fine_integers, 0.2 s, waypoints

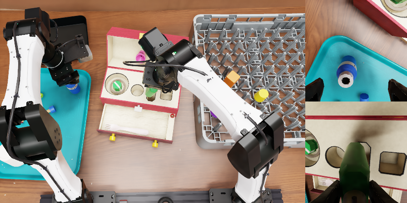R 349 18 175, 17 22 -96, -15 -96 -24, 27. L 400 284 161, 6 -19 -98, -90 -43 3, 66. Camera 32 36 907, 33 -1 -94, -2 -100 1
34945,1766,17539,-28884,2557,-2278,2661,40044,28372,16058,25438,-15981,2355,6640

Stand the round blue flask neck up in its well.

34854,1605,17336,-29090,2774,-2415,2123,40618,31408,12801,26795,-15650,641,6584
